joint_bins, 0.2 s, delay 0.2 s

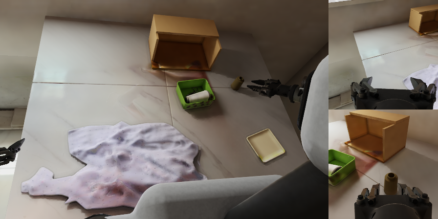R joints 44 12 -106 70 79 5 -42, 596 -448 90, 64 53 -55, 64 -77 1, 43. L joints 135 -48 -113 -123 -53 34 48, 298 447 227, 75 -31 -58, -39 -92 -1, 89. Camera -12 202 857, 51 -24 -83, -12 -97 21

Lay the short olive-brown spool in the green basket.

128 128 128 128 127 128 128 122 128 128 128 128 128 128 128 255
